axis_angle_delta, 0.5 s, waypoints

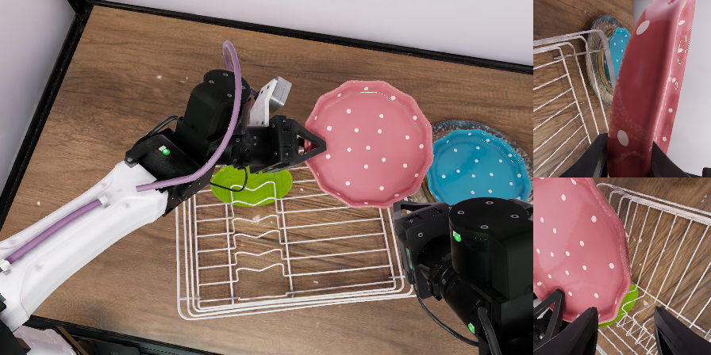R 287 -160 257, 60 24 -77, -65 -42 -63, 37. L 386 -30 217, 31 -85 -42, -5 -46 89, 18. Camera 151 1 758, 31 6 -95, 18 -98 0

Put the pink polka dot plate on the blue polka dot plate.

right position: 3.2 1.0 -4.2; rotation: 0.96 0.22 0.17 3.4; gripper: 3.8
left position: 0.0 0.1 -0.2; rotation: 0.33 0.73 0.60 0.2; gripper: 0.0
